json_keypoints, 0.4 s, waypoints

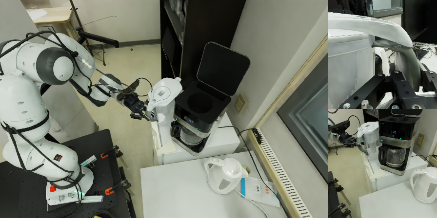R 435 121 222, 49 -87 -5, -87 -48 -7, 25. Camera 325 -369 943, 21 57 -80, 94 -35 0
{"arm": {"points": [376.8, 225.7, 228.2, 455.1, 132.0, 224.0, 415.5, 110.1, 220.9]}}

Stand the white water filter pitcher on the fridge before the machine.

{"arm": {"points": [391.0, 232.2, 221.9, 459.8, 133.6, 215.1, 442.5, 123.6, 214.5]}}
